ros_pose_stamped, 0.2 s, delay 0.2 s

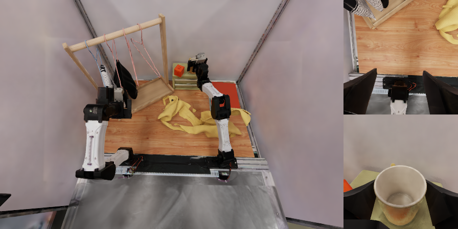R 699 -132 253, 97 22 10, 22 -98 0, 87. L 190 304 300, 60 1 -80, 0 -100 0, 87. Camera -195 11 954, 51 2 -86, 3 -100 -1
right_pose: {position: {x: 0.6994, y: -0.1315, z: 0.2533}, orientation: {x: -0.667, y: -0.075, z: -0.737, w: 0.081}}
right_gripper: {position: 0.0869}
left_pose: {position: {x: 0.1903, y: 0.3038, z: 0.2999}, orientation: {x: -0.949, y: -0.001, z: -0.314, w: 0.002}}
left_gripper: {position: 0.0869}

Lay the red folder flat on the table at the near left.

right_pose: {position: {x: 0.6981, y: -0.1319, z: 0.2586}, orientation: {x: -0.665, y: -0.074, z: -0.739, w: 0.081}}
right_gripper: {position: 0.0876}
left_pose: {position: {x: 0.1900, y: 0.3040, z: 0.2999}, orientation: {x: -0.949, y: -0.001, z: -0.314, w: 0.002}}
left_gripper: {position: 0.0876}
